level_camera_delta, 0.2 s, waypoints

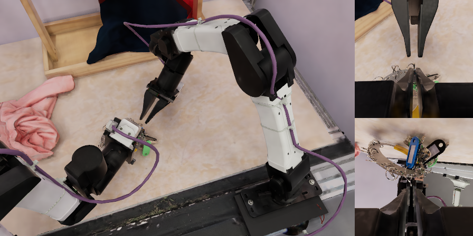R -88 635 390, -47 71 -52, 85 22 -48, 13. L -111 638 352, 47 10 88, 85 21 -48, 6. Camera 724, -1 85 52, 100 1 0

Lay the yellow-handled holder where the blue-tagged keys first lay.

R494510496500501500499 L500500500501500499494
